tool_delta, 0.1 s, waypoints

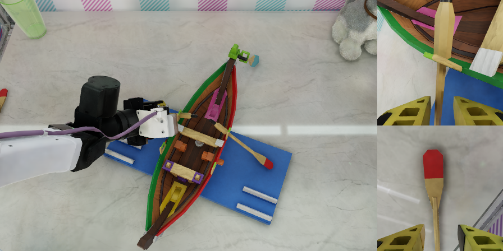R 496 672 339, 3 100 0, 91 -2 41, 29. L -70 638 357, 68 56 48, 9 58 -81, 20. Camera 714, -2 89 46, 100 2 0

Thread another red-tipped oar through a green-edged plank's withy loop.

R500498519502498499501 L501499500499499501501
